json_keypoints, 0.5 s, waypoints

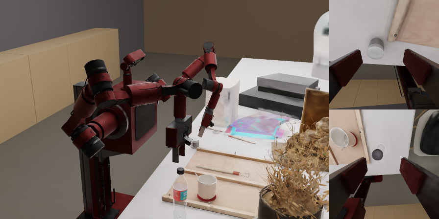R 407 -319 307, 0 -1 -100, -5 -100 1, 55. L 305 377 107, -30 -10 -95, 20 -98 4, 70. Base. Head 1 47. Camera 815 -1522 962, -34 88 -34, 93 36 0
{"right": {"points": [407.9, -317.7, 426.6, 409.2, -281.9, 306.2, 405.3, -356.4, 307.1]}, "left": {"points": [341.5, 389.1, 221.0, 314.5, 332.8, 109.2, 296.4, 420.5, 105.3]}, "base": [0.0, 0.0, 0.000], "head": [0.015, 0.819]}

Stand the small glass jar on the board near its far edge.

{"right": {"points": [407.8, -317.6, 426.6, 409.2, -282.0, 306.1, 405.3, -356.1, 307.0]}, "left": {"points": [327.9, 408.4, 223.7, 298.2, 355.2, 110.8, 278.1, 443.2, 110.8]}, "head": [0.015, 0.817]}
